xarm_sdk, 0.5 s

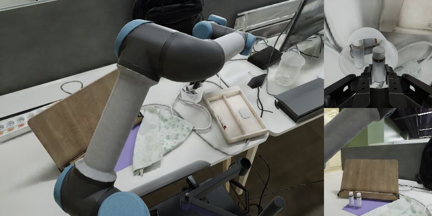R 480 -493 98, -18 39 -90, -98 1 20, 21. Camera -203 -1 875, 59 -28 -75, -43 -90 0
arm.set_servo_cartesian([480.1, -493.3, 98.3, 167.5, 22.3, -95.5])
arm.set_gripper_position(213)

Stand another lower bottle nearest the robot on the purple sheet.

arm.set_servo_cartesian([485.7, -493.2, 120.8, 167.9, 21.8, -95.4])
arm.set_gripper_position(0)
